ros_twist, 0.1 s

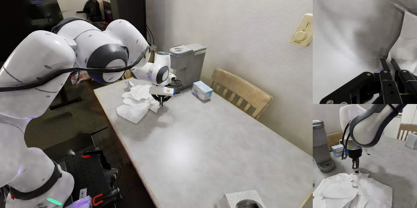R 650 207 23, 0 -1 -100, -73 68 -1, 9. Camera 217 -400 686, 41 62 -67, 84 -54 0

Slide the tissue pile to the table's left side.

twist: {linear: {x: 0.000, y: 0.000, z: 0.000}, angular: {x: 0.00, y: 0.00, z: 0.00}}
gripper: {position: 0.000}
